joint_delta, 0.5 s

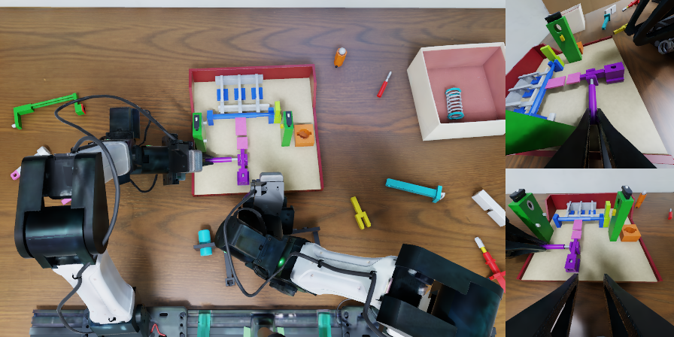R joints 66 94 38 3 48 48, 257 3 75, 84 4 -54, 4 -100 -1, 35. L joints 2 112 51 -14 63 92, 334 121 45, 17 -88 -45, -96 -4 -27, 10. Camera 24 27 900, 32 0 -95, 0 -100 0

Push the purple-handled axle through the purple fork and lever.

R495505499489500503499 L473494493540490447496
